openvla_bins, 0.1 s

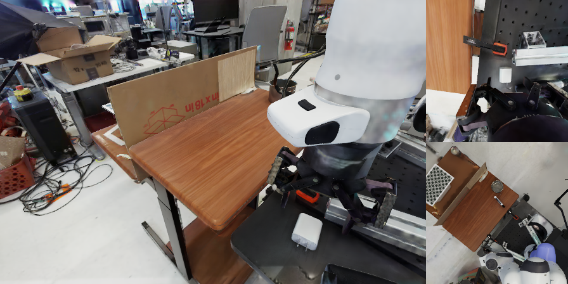R 159 119 334, 4 82 57, 83 29 -48, 87. Camera 326, -5 -82 -57

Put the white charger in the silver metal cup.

128 131 130 128 128 128 255
